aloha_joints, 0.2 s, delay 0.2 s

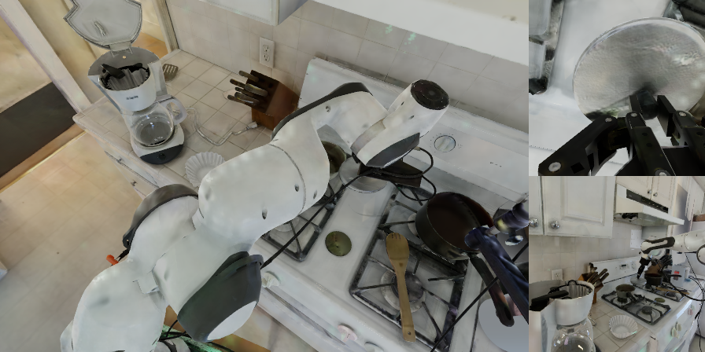R joints -28 29 -6 -76 14 117 -43, 662 -373 149, 25 3 -97, -11 99 0, 22. Camera 133 -242 779, 52 19 -83, 35 -94 0
[-0.482, 0.510, -0.105, -1.329, 0.243, 2.041, -0.748, 0.25]

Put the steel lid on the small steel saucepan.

[-0.429, 0.487, -0.079, -1.357, 0.269, 2.047, -0.680, 0.00]
